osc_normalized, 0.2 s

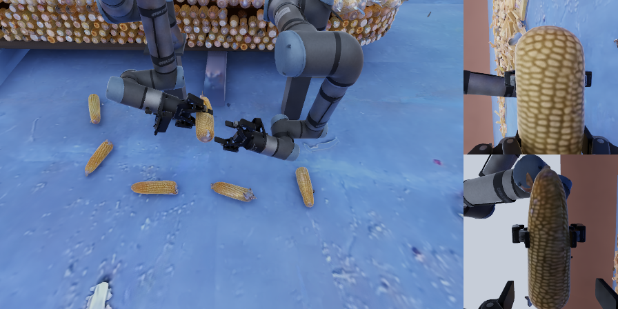R -457 61 367, -5 90 43, -2 43 -90, 87. L -417 104 388, 4 -90 -44, -2 43 -90, 58. Camera -1083 25 1047, 61 -1 -79, 0 -100 1

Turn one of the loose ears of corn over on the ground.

[0.000, 0.000, 0.000, 0.000, 0.000, 0.000, -0.99, 0.000, -0.002, -0.004, 0.000, 0.000, 0.000, 0.61]
